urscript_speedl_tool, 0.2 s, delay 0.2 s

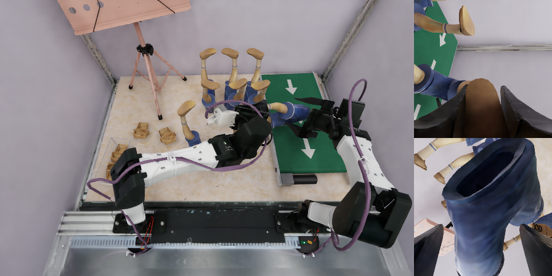R 301 645 474, -40 49 77, -26 75 -61, 93. L 150 551 427, 15 14 98, 16 -98 12, 35. Camera 860, -3 87 50, 100 4 0

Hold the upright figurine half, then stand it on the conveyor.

speedl(in_tool([0.000, 0.000, 0.000, 0.00, -0.01, 0.00]), a=5) # right
rq_move(0) # right
speedl(in_tool([0.000, 0.000, 0.000, 0.00, 0.00, 0.00]), a=5) # left
rq_move(255) # left
